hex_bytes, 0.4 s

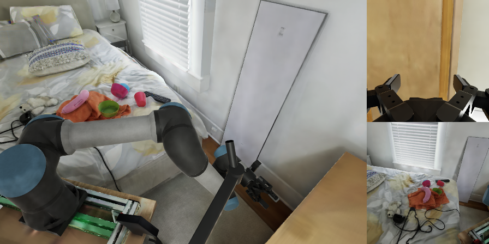R 350 759 360, 60 18 -78, 9 -98 -15, 85. Camera 752, 0 67 74, 100 0 0

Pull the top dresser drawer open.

8068007EF8097FF818004
